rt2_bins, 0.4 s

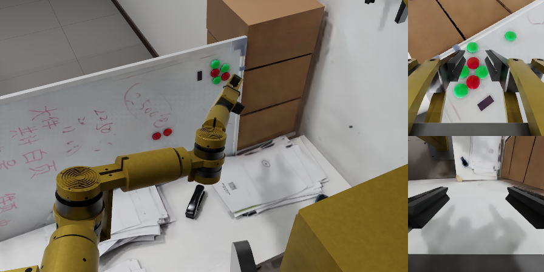R 485 -435 622, 0 -1 -100, 100 -1 0, 91. L 645 -108 395, 77 -53 -36, 0 56 -83, 35. Camera -130 330 1084, 64 -29 -71, -42 -91 0

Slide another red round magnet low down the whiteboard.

0 128 128 128 128 128 128 1 138 124 127 128 128 128 155
